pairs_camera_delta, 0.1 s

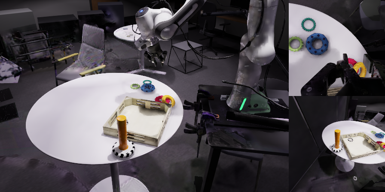R 86 -191 1280, 29 61 74, 91 8 -42, 38. Camera 741, 0 -85 -53

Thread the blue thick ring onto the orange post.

position x=-49 y=+22 z=+33 rotation rx=-4.7 ry=-9.1 rz=-24.4 grip=-1
